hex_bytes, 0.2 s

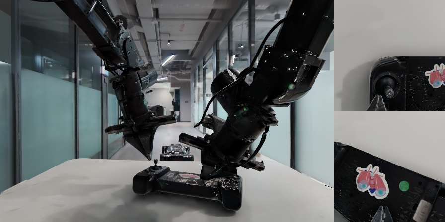R 76 141 431, -34 74 58, 93 36 9, 0. L -40 111 486, 27 93 25, 92 -18 -34, 0. Camera 182, 0 2 100, 100 0 0

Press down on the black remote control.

87E7AF798824839800FFF7BA8EB7AF800800800FFF
